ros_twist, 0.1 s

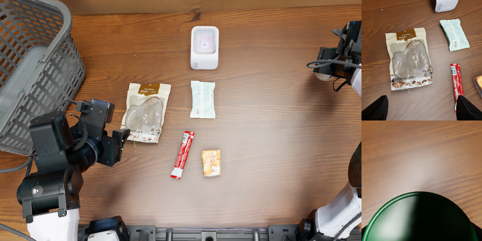R 472 -360 122, 52 -16 -84, -30 -96 0, 68. L 238 224 258, 64 -28 -71, -32 -94 8, 59. Camera 24 34 915, 34 5 -94, 0 -100 -5

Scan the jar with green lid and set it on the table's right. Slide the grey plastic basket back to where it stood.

right_twist: {linear: {x: -0.020, y: -0.058, z: -0.081}, angular: {x: -0.01, y: 0.01, z: -0.05}}
right_gripper: {position: 0.062}
left_twist: {linear: {x: -0.002, y: -0.008, z: -0.013}, angular: {x: -0.02, y: 0.02, z: 0.02}}
left_gripper: {position: 0.060}
